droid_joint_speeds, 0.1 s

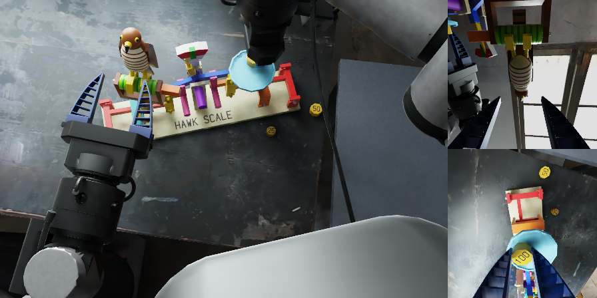R joints -81 -36 59 -57 -78 87 44, 487 -133 150, 0 0 -100, -99 12 0, 28. L joints -6 45 -41 -125 120 -30 4, 436 88 251, 92 -40 -1, 40 92 2, 60. Camera 126 7 869, 28 -7 -96, -23 -97 0

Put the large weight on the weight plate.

[0.02, 0.02, 0.01, 0.02, 0.02, -0.03, -0.01, 1.00, 0.00, 0.00, 0.00, 0.00, 0.00, 0.00, 0.00, 0.40]
